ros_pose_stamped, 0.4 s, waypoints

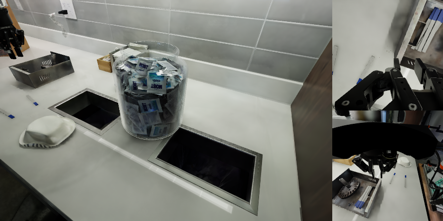R 433 346 148, -5 -1 -100, 91 42 -5, 28. Camera 224 -541 395, 66 43 -61, 56 -83 3
pose: {position: {x: 0.4328, y: 0.3456, z: 0.1484}, orientation: {x: -0.539, y: -0.842, z: 0.019, w: 0.017}}
gripper: {position: 0.0283}

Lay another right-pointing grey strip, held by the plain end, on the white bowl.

pose: {position: {x: 0.3892, y: 0.2818, z: 0.1484}, orientation: {x: -0.305, y: -0.952, z: 0.004, w: 0.001}}
gripper: {position: 0.0278}
